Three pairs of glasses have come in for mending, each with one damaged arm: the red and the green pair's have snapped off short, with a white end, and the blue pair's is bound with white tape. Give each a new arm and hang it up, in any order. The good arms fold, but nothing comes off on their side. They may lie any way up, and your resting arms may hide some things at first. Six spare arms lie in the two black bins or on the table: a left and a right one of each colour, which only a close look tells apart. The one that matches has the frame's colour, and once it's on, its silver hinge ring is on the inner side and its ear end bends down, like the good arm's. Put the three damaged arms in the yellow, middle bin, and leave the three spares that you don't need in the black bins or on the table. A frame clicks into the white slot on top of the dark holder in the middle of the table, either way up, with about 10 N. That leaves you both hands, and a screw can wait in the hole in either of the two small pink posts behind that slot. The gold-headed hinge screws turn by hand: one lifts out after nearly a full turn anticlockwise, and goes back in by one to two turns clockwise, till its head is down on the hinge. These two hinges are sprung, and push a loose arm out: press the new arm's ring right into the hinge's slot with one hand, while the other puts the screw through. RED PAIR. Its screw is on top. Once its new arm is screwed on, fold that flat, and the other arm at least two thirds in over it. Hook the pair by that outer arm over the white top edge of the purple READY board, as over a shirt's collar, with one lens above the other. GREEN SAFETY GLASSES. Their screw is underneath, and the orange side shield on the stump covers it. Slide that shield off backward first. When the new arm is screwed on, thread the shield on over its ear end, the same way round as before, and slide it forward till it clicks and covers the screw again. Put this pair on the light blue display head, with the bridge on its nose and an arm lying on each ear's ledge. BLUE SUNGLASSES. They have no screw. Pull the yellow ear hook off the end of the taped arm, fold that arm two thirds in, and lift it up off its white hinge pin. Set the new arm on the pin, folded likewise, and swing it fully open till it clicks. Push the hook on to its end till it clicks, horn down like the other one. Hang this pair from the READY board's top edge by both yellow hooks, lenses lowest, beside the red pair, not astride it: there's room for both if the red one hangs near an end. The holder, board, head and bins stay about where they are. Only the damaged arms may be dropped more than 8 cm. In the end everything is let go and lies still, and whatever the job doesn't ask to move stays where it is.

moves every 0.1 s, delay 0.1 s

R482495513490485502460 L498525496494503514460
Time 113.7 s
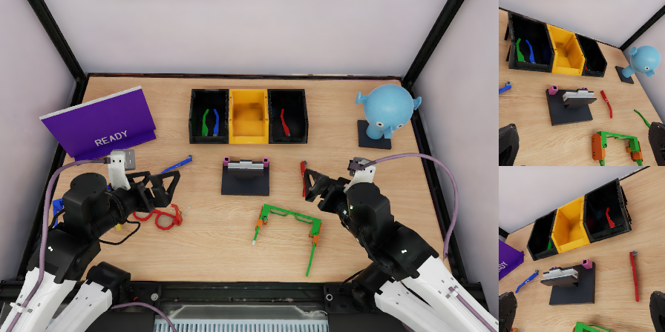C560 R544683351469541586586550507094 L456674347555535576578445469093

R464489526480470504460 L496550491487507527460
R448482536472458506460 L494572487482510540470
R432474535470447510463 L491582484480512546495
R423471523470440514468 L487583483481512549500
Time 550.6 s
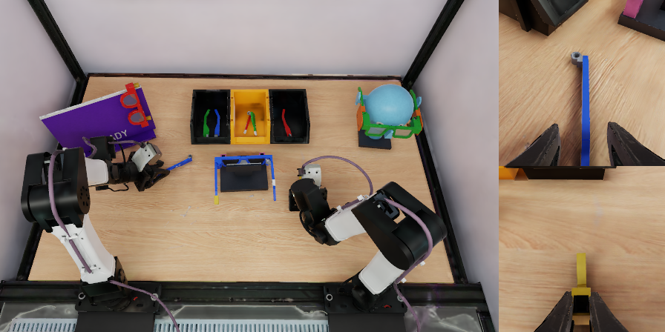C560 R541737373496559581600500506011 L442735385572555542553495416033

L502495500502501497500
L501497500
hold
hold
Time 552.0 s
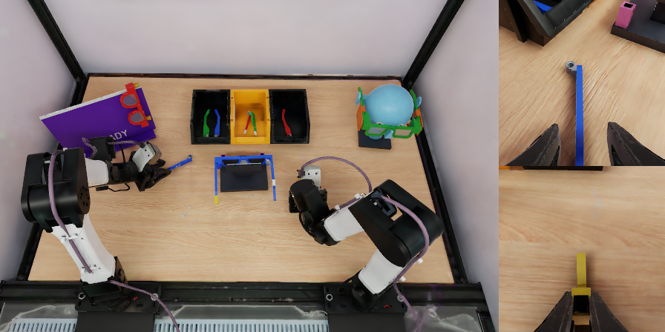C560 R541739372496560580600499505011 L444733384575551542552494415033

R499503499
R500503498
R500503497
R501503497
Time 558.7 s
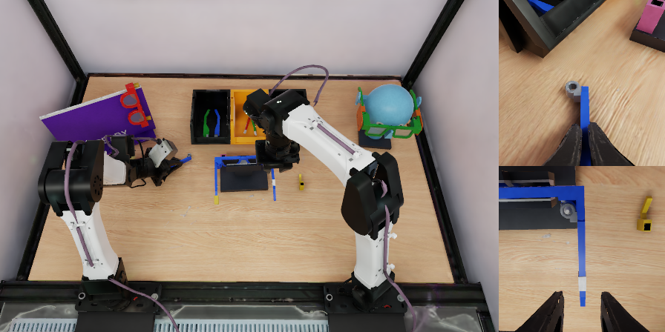C560 R518707366500600499600500506026 L452739392573552545554497416006

L500501498
L500501498
L500501498
L500501498
R500508500501500500500 L500490497
R500515500502500500500 L500480497
R500521500 L500465494
R501525499502499499500 L500453494
R499525500 L500442491507501499495
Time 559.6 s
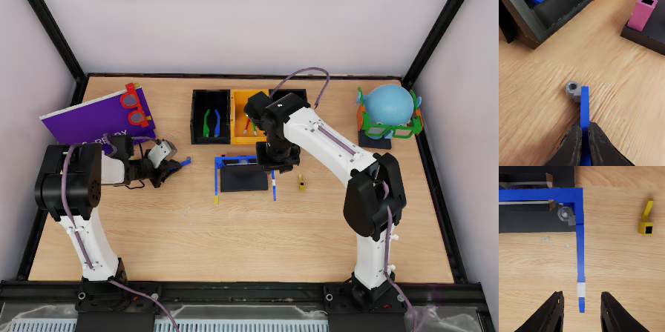C560 R519709366499600501600500506026 L452737388572556541555491417006

R499523500 L501438488509501499495
R498521500 L501442480508501499495
R499521499 L500447473506501499495
R499517498 L500450469505501499495
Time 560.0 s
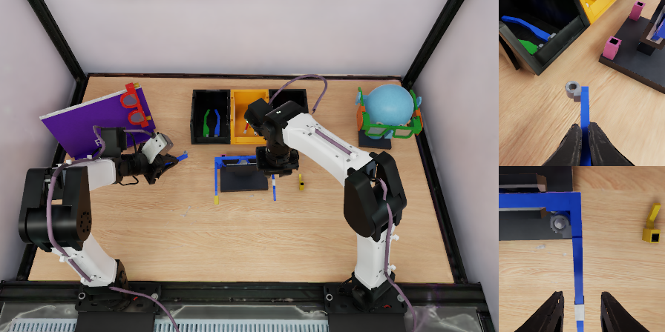C560 R519715367500600502600500506026 L452722383572555542555493417006

R500513498 L500451468505501499495
R499508498 L500465478505502499495
R500508497 L500479489505502499495
R501508495 L500491499505502499495
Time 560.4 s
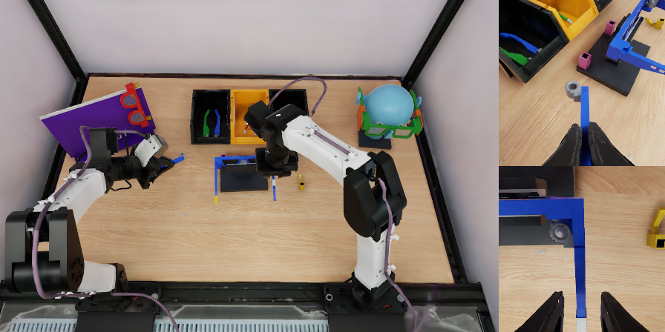C560 R519717367499600503600501506026 L452709373572555542555493417006

R501508495 L500493504506502499495
R501507496498500499474 L500491507508502499495
R501504498499500500474 L500490508509502499495
R500502499499500500487 L500490508509502499495
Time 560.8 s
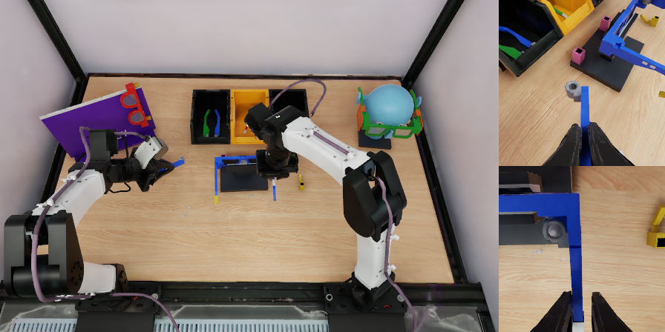C560 R519718367499600503600500506007 L453710372572557541555490417006

R500502498499500500495 L500491508509502499495
R500502498499500500495 L500491507508502498495
R500502499499500500495 L501493505506501498495
R501502499 L502495503503501499495
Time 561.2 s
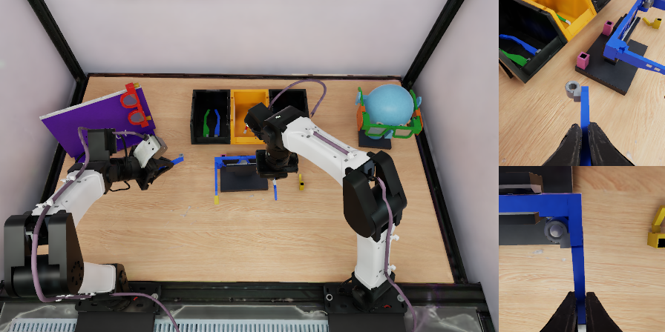C560 R519718367499600503600501506007 L452708373572554543554495416006

R501502499 L502497501
R495502498499512500495 L501498500
R489502497499525501495
R484501498499536501495
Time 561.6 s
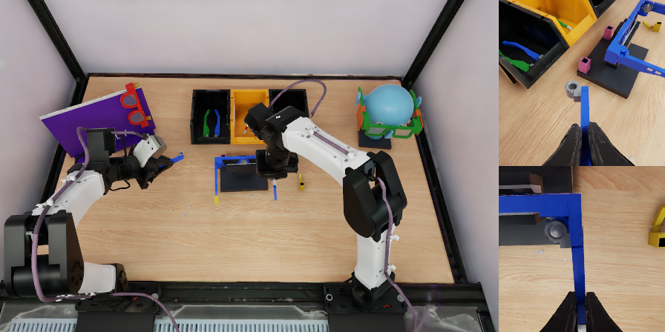C560 R518718367499600503600501502007 L452708374573553544554496416006

R481501500499542501495
R480501503498545501495
R479501505498547501495
R480501507498548501495
